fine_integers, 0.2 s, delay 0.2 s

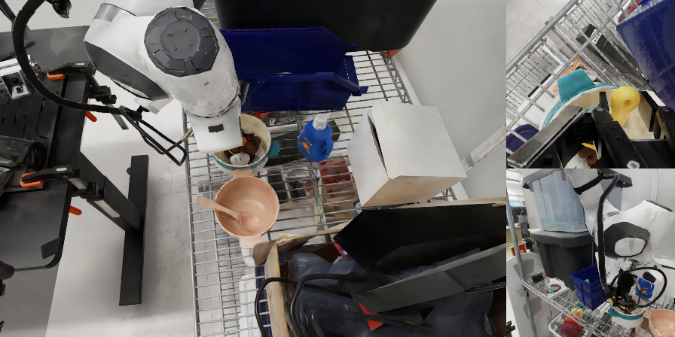R 659 -18 67, 7 37 -92, 61 71 34, 36. Camera 689 -403 611, 2 45 -89, 100 -6 0
65867,-1773,6745,-10037,-28551,-5915,3571

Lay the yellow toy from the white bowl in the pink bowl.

65662,-1585,6699,-10177,-28621,-6004,3627
